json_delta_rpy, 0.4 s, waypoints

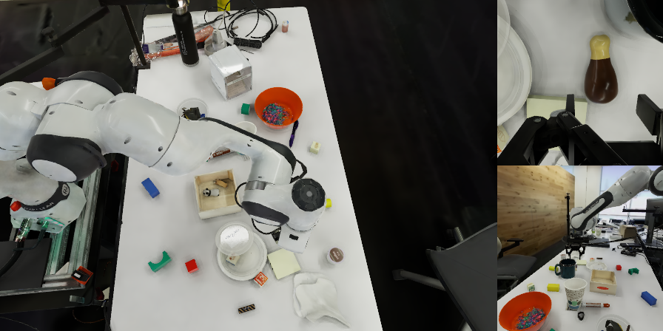R 709 -160 65, 2 4 -100, 92 38 3, 64. Camera 565 -399 999, 3 45 -89, 100 -8 -1

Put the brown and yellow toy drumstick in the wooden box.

{"arm": {"position": {"x": 3.4, "y": 3.2, "z": -53.1}, "rotation": {"roll": -2.1, "pitch": 1.2, "yaw": 0.9}}}
